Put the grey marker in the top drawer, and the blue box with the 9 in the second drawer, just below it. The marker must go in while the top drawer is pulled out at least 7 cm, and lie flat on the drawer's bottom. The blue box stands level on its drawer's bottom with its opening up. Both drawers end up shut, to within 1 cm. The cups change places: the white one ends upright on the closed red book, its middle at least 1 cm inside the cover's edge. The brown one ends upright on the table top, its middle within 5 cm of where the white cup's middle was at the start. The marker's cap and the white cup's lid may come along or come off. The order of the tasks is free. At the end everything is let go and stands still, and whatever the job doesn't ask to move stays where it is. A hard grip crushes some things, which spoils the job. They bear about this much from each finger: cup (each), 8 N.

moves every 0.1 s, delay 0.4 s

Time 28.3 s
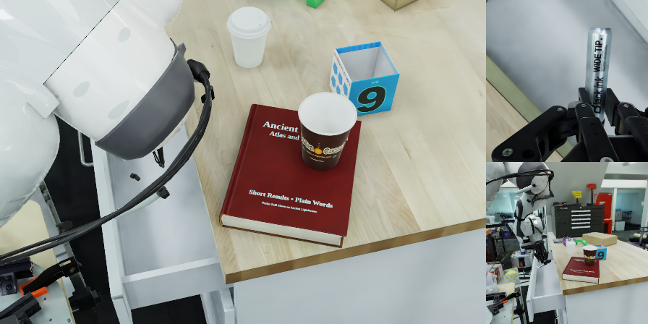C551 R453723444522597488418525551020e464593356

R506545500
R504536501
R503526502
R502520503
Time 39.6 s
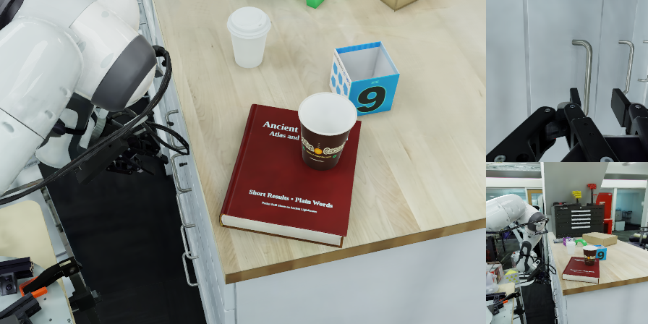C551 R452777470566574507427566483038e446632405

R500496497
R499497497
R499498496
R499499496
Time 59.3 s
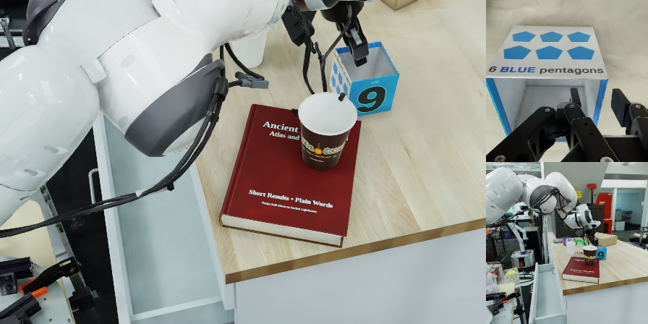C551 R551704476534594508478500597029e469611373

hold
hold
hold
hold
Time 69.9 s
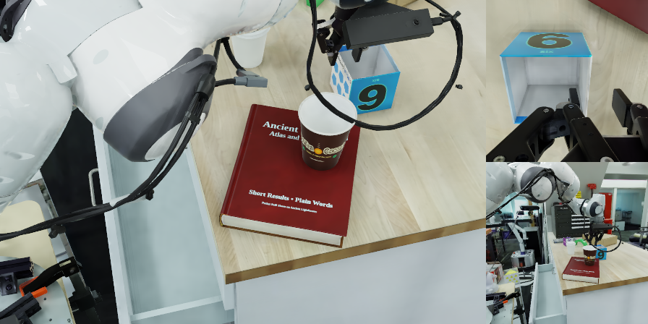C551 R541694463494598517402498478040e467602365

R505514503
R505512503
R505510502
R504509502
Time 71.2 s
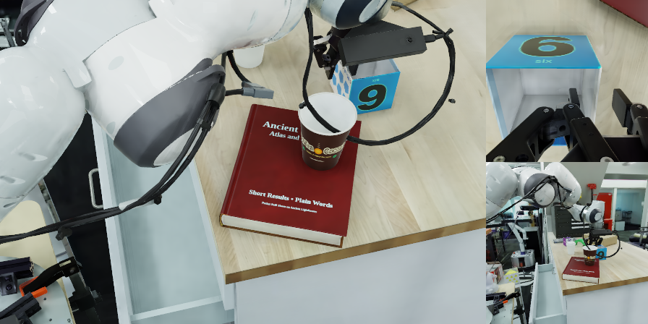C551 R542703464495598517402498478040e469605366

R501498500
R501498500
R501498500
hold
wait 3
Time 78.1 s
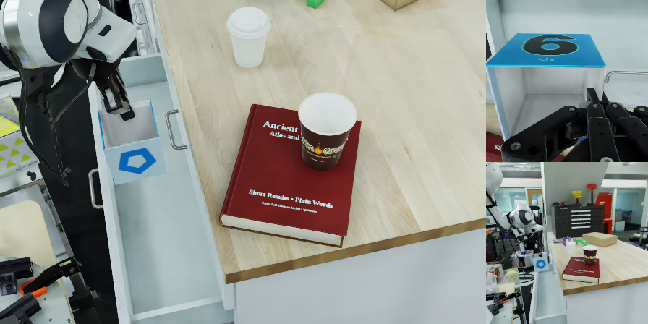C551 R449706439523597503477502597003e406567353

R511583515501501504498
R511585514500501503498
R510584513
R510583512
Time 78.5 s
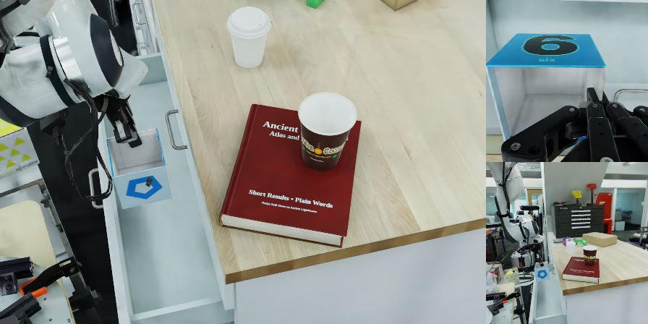C551 R451726439520598504477500597003e430575364

R508581511
R507580509e526565545
R505572507e520560539
R505565506
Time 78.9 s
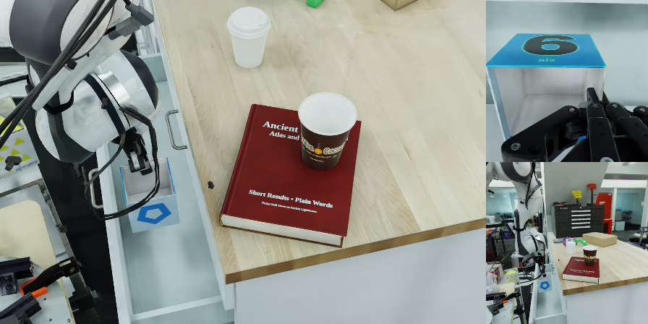C551 R452745440518598503477501597003e445587375

R504552505
R505542504
R505533502
R505527501
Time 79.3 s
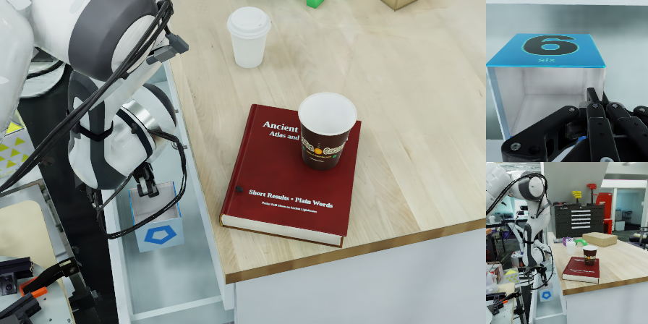C551 R453765441517599503478501598003e452602386

R505522500
R504519499
R503516498
R503514498
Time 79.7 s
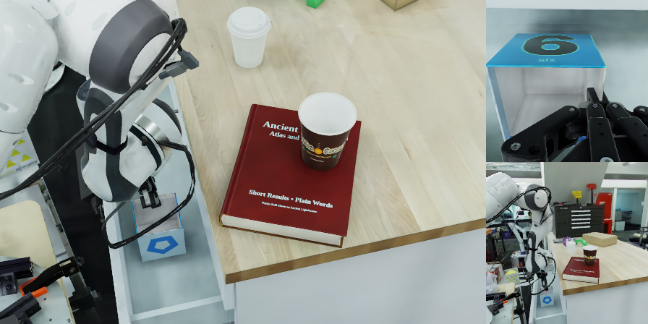C551 R453774443517599503478501598003e454611391

R503513497501500499524
R503513497501500499524
R503513497501500499523
R502512497501500500509
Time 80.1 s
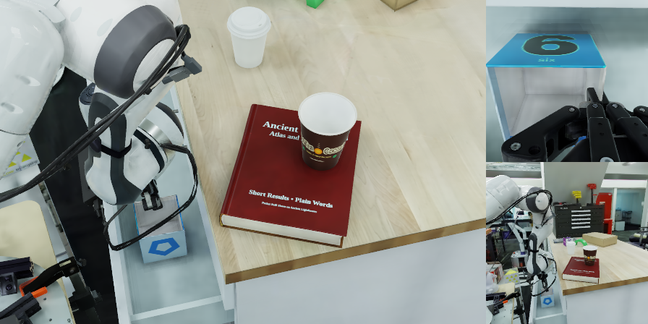C551 R453777443517599503478501598003e455613392

R501509499
R500505500
hold
R500498501
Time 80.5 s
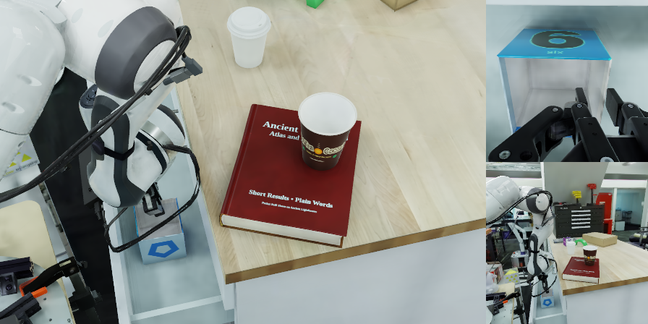C551 R454779443517598504478500598027e455615392

R500497500
R500497500
R500497499
R500497499
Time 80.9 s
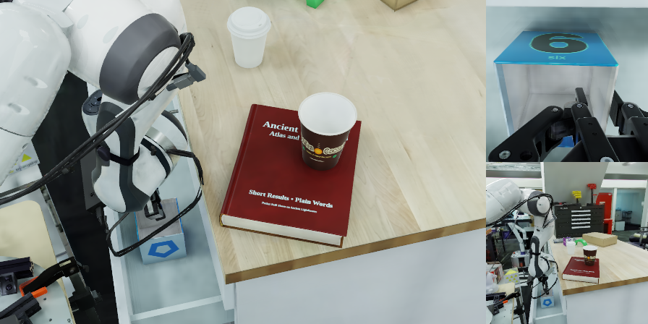C551 R454781443517598504478500598027e456617393

R500497499
R500497499
R500497499
R500497499
R500497499
R500497499
R499497499
R499498498
R498499498
R498499497
R498499498
R499499498
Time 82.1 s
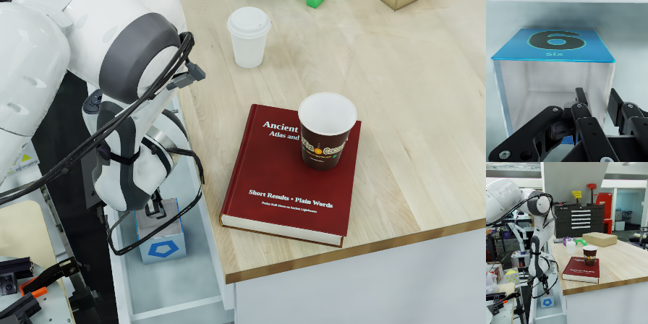C551 R455780443517598505478499598027e456617393

hold
hold
hold
hold
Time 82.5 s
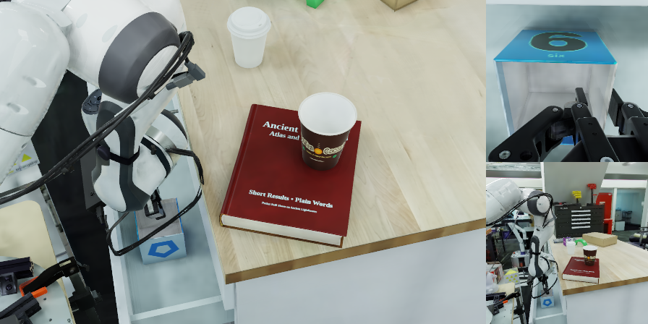C551 R454780443517598504478500598027e455616393

hold
R500489500
R500478500
R500460500
R499446499
R492445501
R486450502
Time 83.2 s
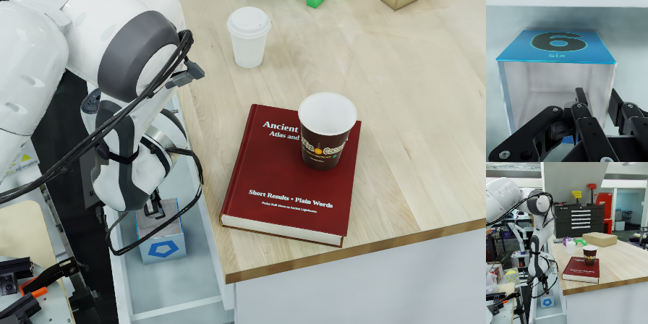C551 R454778443517598505478499597027e455613392

R471466507
R459481512
R445493520497500500500
R436499527497500499500
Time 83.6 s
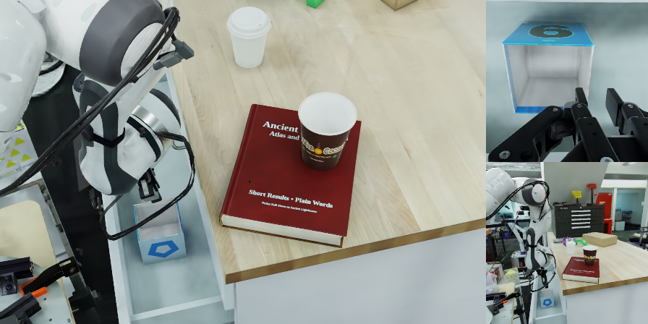C551 R452764446517598507478497598027e451604389

R433502532497501499500
R434505535498502499500
R448515539
R461525541
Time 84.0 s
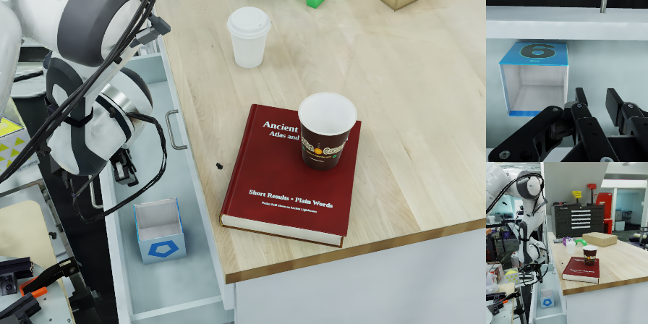C551 R440758449517598507477497597027e446599388

R478541542498503502500
R489554542498503503500
R499556538497503503500e504559533
R504554533497503503500e503556529
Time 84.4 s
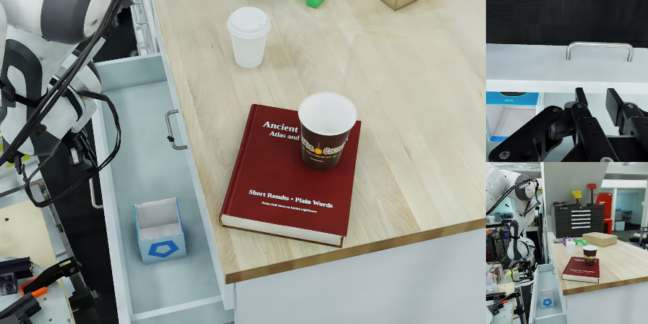C551 R418757458520598507475498597027e437601395

R511542526497502502500
R514529521
R518519517
R520513513499500500500
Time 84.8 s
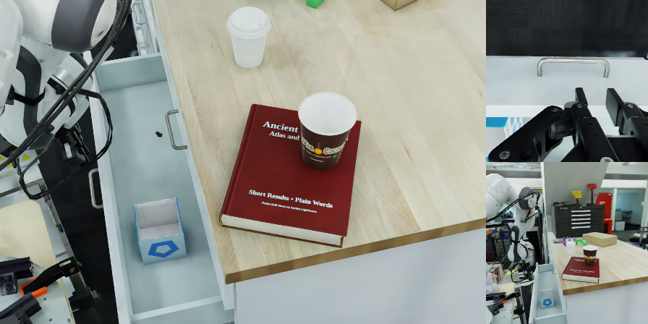C551 R415766466519598507477498597027e436609401

R534512514500500493500
R547512516501500486500
R562512519503500479500
R572512521504501473500
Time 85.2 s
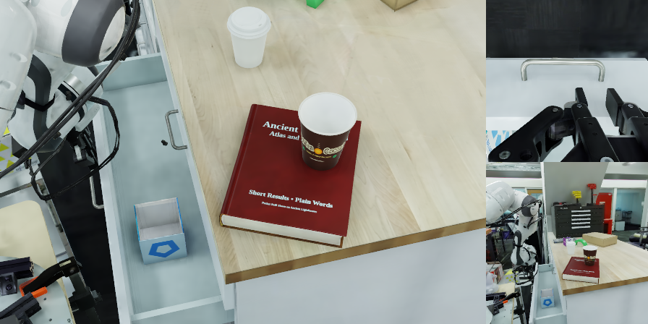C551 R418772470518598506478499597027e437616405

R577511522505501470500
R578510523505500469500
R573511522505500471500
R569511521505500473500
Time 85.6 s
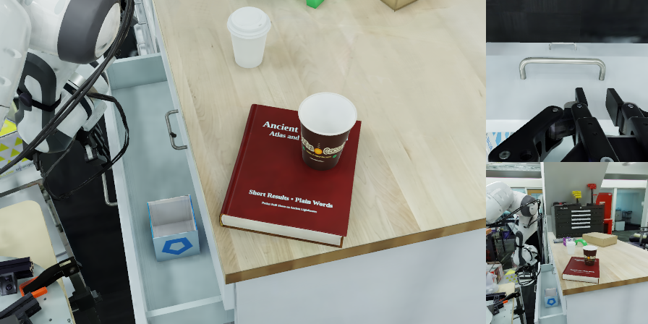C551 R428773472531595509477499597027e434617406

R557511519503500480500
R547511517502500485500
R538510515501500491500
R533510514501500494500
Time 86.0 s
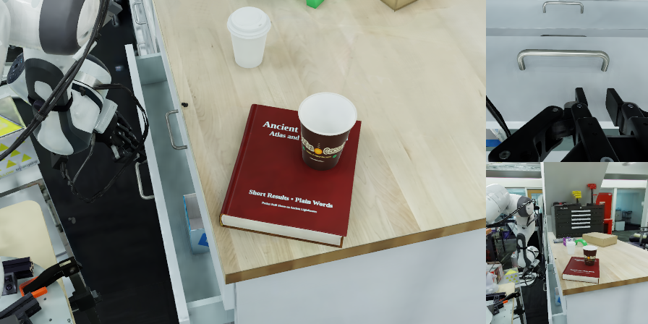C551 R447773477556582514477499597027e428620410

R525510512500500496500
R519510510500499497500
R514510509
R511511507
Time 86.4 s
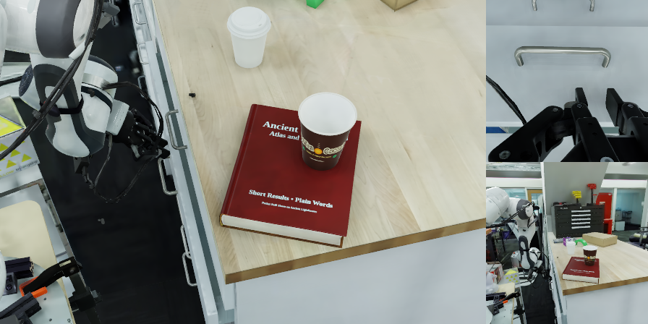C551 R456774479563576515478499597027e426623411

R511511507
R511511507
R510510506
R509508505
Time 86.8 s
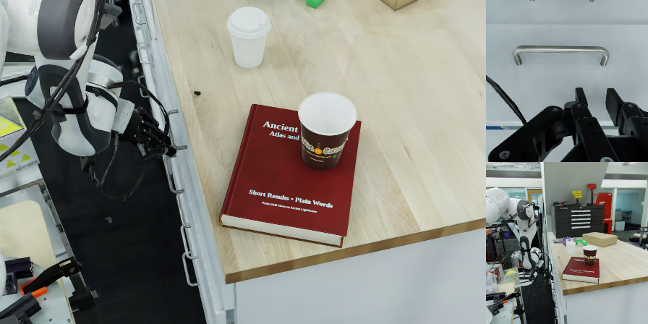C551 R459773480564575516478498598027e427624411

R507505504
R503502502
hold
R498498500
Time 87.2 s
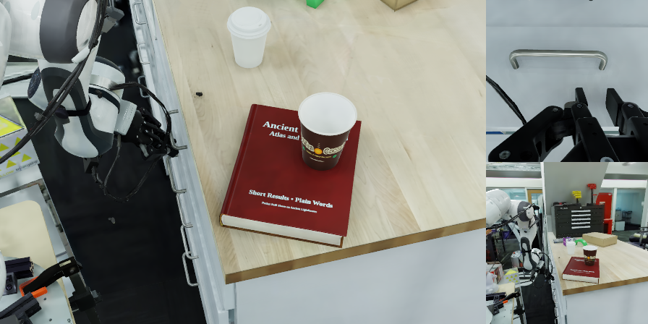C551 R461776481565574516477499597027e427626412

R498497499
R498497499
R487494497
R476491495
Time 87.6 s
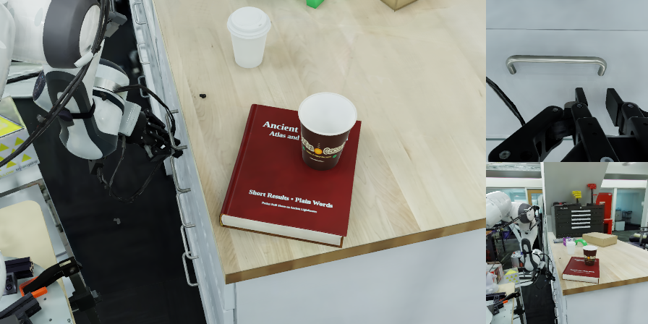C551 R462777482566574516477499597027e427628412

R462480492500500500540
R452469489500501500540
R455450485500502500540
R463434482500503500540
R477419479499503500533
R487410477499503500519
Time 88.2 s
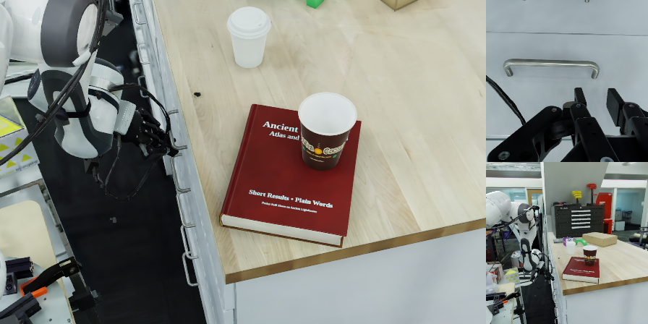C551 R458776483565574517475499597035e426627412

R496406474498501499506
R501407472498500498500
R511412472499499497500
R520417474499498495500
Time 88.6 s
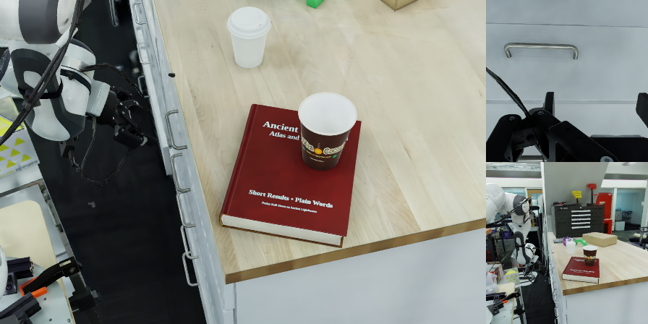C551 R449757485567572520474497597088e421612408

R531425478500497494500
R539432483500496493500
R548440489501495492500
R552446493502493492500
